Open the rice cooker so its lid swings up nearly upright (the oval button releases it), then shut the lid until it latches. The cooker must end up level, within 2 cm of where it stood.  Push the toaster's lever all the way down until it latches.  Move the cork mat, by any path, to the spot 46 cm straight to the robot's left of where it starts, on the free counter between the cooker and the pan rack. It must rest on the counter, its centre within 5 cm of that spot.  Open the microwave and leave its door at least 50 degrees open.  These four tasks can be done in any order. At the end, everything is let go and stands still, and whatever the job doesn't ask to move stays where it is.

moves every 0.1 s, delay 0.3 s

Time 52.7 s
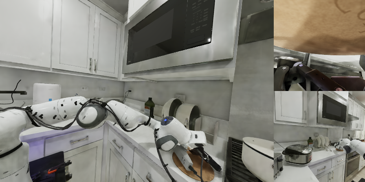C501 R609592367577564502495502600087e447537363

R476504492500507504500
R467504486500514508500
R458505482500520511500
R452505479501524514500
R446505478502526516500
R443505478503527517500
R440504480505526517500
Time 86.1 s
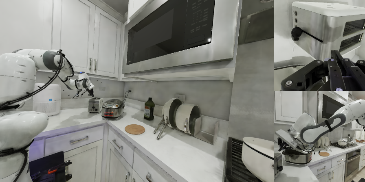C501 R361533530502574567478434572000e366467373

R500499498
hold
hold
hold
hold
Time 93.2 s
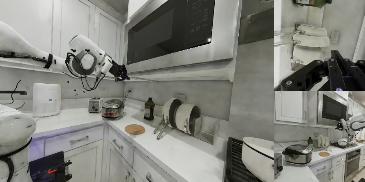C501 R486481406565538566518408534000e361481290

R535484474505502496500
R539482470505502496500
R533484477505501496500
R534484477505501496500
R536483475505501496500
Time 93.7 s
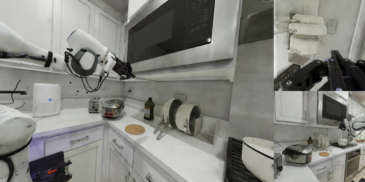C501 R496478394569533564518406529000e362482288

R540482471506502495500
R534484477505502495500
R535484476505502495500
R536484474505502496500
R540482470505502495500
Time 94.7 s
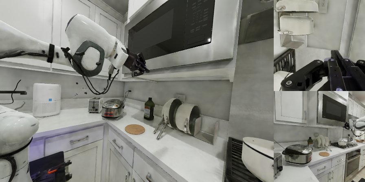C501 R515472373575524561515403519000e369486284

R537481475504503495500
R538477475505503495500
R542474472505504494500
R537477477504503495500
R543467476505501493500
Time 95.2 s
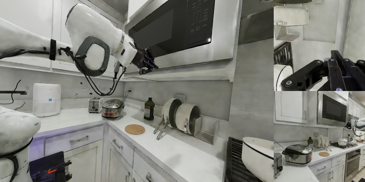C501 R525469362578519560514402514000e375488283

R549456474506498492500
R555442474507496491500
R558435477507494491500
R558431480506493491500
R558428483506493491500
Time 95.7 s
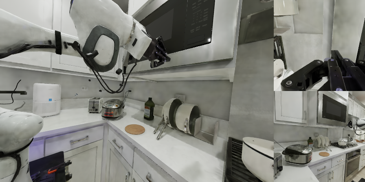C501 R537458352580511559509401507000e385491283

R544446489504495493500
R530464494502498495500
R518479499501499497500
R511486500
R508489500
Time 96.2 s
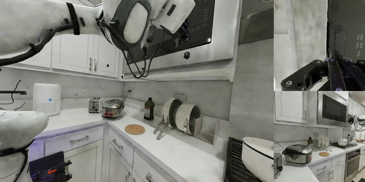C501 R552439346576501565501400499000e402496285

R507490501498501497500
R507492502
R506494503
R504496502
R502498500
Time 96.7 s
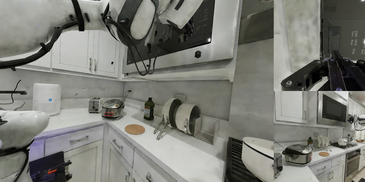C501 R554437345575499566500400499000e406496287

hold
R500501498
R499502498
R499502498
R499502499
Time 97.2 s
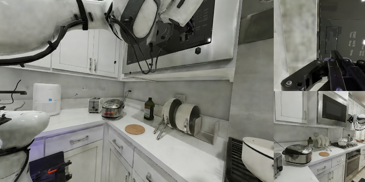C501 R555436346576499565499400500000e407495289

R498502499
R498501500
R498501501
R498501502
R498501502
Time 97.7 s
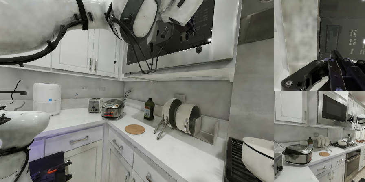C501 R555436345576500564499400501000e407495289

R498501502
hold
hold
hold
R499498500
R499498500
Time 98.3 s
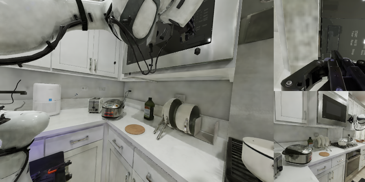C501 R555437346576500564499400501000e406495289

R501498502
R503498505
R505499507
R507498509
R509498510
R510498509
R512499508
R514498507
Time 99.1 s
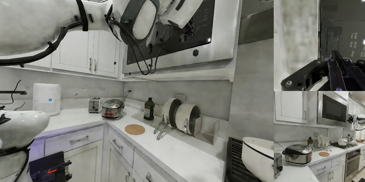C501 R555436348576499565499400500000e407495289

R514497507
R515496506
R515496506
R515496506
R515495506
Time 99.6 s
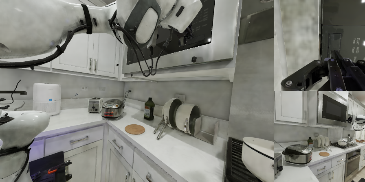C501 R556437351575499566499400500000e408495290

R515495506
R514495505
R514495505
R514496506
R515496506
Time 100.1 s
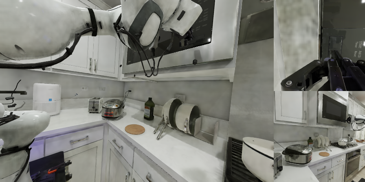C501 R559437354575499566499400500000e411494293

R515496507
R515496506
R514496505
R514496504
R514496504
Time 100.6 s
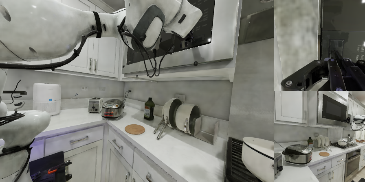C501 R561436357575499566499400500000e413494295

R514496504
R514496504
R514497504
R514497505
R515498507
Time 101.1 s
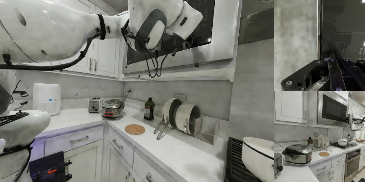C501 R563436359575499566499400500000e415494298

R515498507
R515498508
R515499509
R516500511
R517500513
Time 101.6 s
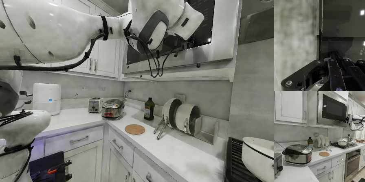C501 R565435359576498565499400499000e416494299

R500500500500500500500
R500500500
R501501503
R501501504
R501501504
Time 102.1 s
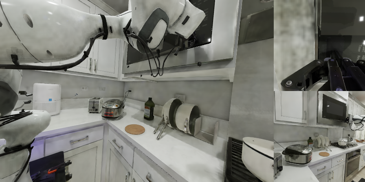C501 R565435358576498564498400499000e416493299

R492498508
R483494512499498502500
R479494517499498502500
R478496521499497502500
R482500522498498502500
R486503519499498502500
R489503516
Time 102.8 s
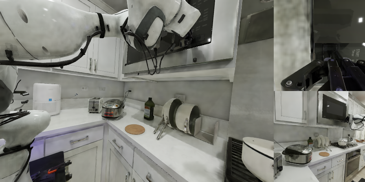C501 R560432361575498566499400499000e414492298

R489503516499498501500
R484503513499495501500
R479503511499493501500
R475503508499491501500
R473503505499489501500
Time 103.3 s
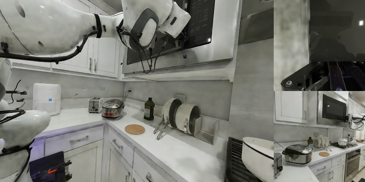C501 R557432364575499566499400499000e411490297

R469503502499486500500
R465503499499485499500
R462503496499484499500
R461503494499483499500
R459503492498483498500
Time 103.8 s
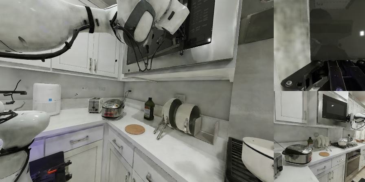C501 R552432360572500569501400499000e408491293

R458503491498483498500
R453503490499484498500
R449503489499485498500
R458503494499488497500
R456503494499489497500
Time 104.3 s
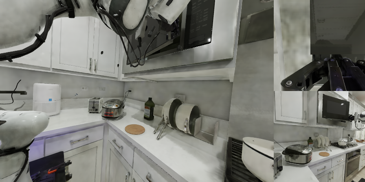C501 R541432354562501578502400499000e403497285

R454503492499489497500
R463504493499490497500
R459504490499491497500
R455504490499492497500
R457504491499493497500
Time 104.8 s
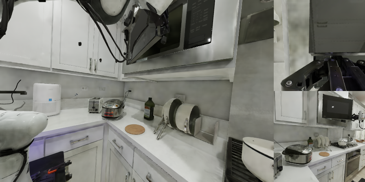C501 R526432350553501585502400499000e396501278

R453504490499493498500
R449504490499493498500
R452504491500493498500
R449504491500493498500
R447504491500493498500
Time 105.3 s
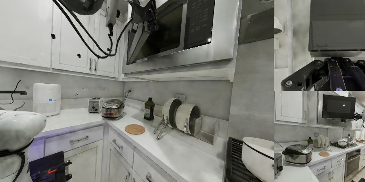C501 R514432347549501587502400500000e389504274

R450504491500493499500
R448504493500494499500
R446504494500495499500
R450504496500495499500
R448505496500495499500
